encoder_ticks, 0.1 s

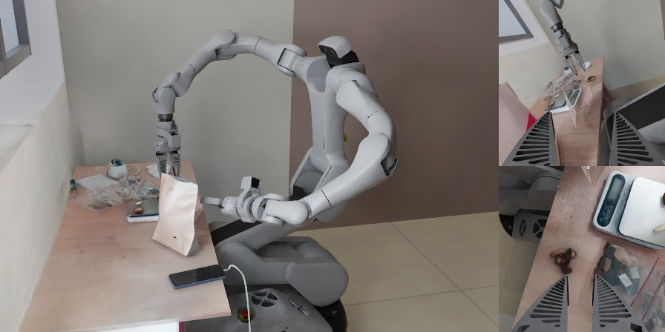R joints 33 -50 -147 -90 33 -11 54, 260 -318 66, 0 8 -100, 99 15 2, 45. L joints 57 74 60 -90 -33 -43 -41, 196 106 118, 22 -92 -32, -89 -5 -46, 103. Base. Camera 664 1619 834, -34 -88 -34, -93 36 0
2428,1475,380,1020,2428,1919,2665,45,2697,2892,2733,1029,1670,1563,1585,103,0,0,2048

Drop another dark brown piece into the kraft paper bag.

2432,1469,372,1015,2410,1943,2666,46,2697,2892,2733,1029,1670,1562,1585,104,0,0,2048
